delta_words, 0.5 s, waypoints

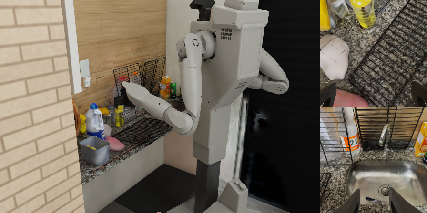R 235 550 2090, -78 32 54, 57 0 82, 34. L -231 638 1714, -14 82 56, 99 8 12, 88. Base. Camera 850, 0 34 94, 100 0 0

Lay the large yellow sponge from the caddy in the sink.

R right 0 tipaway 0 open 1 L left 148 down 4 away 120 tipnear 7 ccw 10 tipright 2 open 1 B500500500
